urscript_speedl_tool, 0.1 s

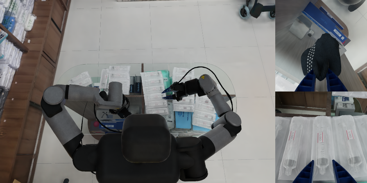R 160 1160 355, -81 58 -8, -10 -1 99, 29. L -118 1108 253, -1 100 -1, -72 -1 -69, 15. Camera 1178, -1 95 31, 100 1 0

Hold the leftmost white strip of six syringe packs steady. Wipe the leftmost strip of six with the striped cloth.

speedl(in_tool([0.000, 0.003, 0.001, 0.00, 0.00, 0.00]), a=5) # right
rq_move(204) # right
speedl(in_tool([0.002, 0.003, -0.032, 0.00, 0.00, 0.00]), a=5) # left
rq_move(237) # left
